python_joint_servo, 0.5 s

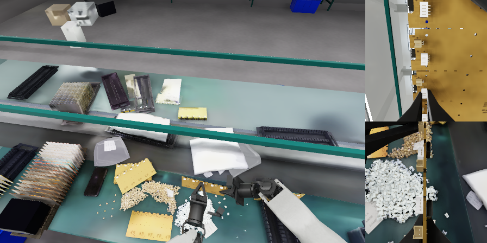R joints 1 -32 27 88 3 -6 51, 452 -114 143, 19 75 -63, 97 -24 1, 2. L joints -6 19 -47 -85 -69 30 -27, 461 -19 192, 97 -25 0, 0 1 -100, 6. Torso joints -65. Base. Camera 158 60 965, 66 0 -76, 0 -100 0
right.servo_j([0.026, -0.562, 0.464, 1.529, 0.046, -0.113, 0.889])
right.gripper.move(0.002)
left.servo_j([-0.109, 0.325, -0.824, -1.479, -1.196, 0.519, -0.465])
left.gripper.move(0.006)
torso.move(-0.065)
base.move(0.000, 0.000, 0.000)

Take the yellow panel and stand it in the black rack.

right.servo_j([0.028, -0.564, 0.464, 1.529, 0.059, -0.112, 0.888])
right.gripper.move(0.000)
left.servo_j([-0.109, 0.325, -0.825, -1.478, -1.196, 0.519, -0.458])
left.gripper.move(0.027)
